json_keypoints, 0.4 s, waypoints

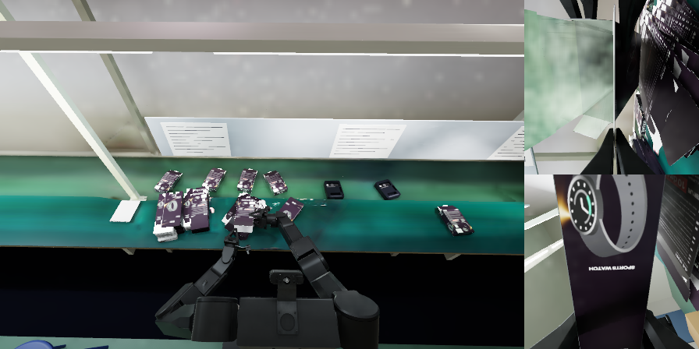R 533 132 113, 6 100 0, -37 3 -93, 41. L 460 212 106, 99 -16 0, 0 1 -100, 2. Camera -100 66 1247, 64 0 -77, 1 -100 0
{"right": {"points": [524.9, 12.2, 113.1, 544.0, 131.2, 141.8, 521.1, 132.8, 84.8]}, "left": {"points": [342.0, 231.0, 106.4, 460.4, 211.7, 95.1, 460.4, 211.5, 116.9]}}

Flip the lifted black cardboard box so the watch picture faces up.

{"right": {"points": [524.4, 11.8, 112.3, 542.9, 130.8, 140.6, 520.4, 132.3, 84.6]}, "left": {"points": [341.9, 230.8, 106.0, 460.2, 211.2, 95.2, 460.3, 211.0, 115.2]}}
